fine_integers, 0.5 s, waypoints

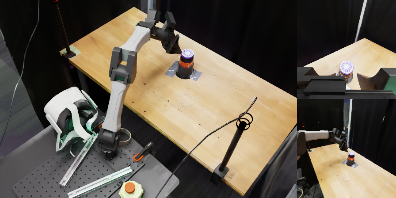R 552 140 174, 74 -53 -42, -56 -82 6, 72. Camera -297 -553 1137, 43 45 -78, 73 -69 0
55243,13953,17385,22800,-6594,14359,7243

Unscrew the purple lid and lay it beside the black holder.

55992,14328,16206,21823,-7483,14620,7244
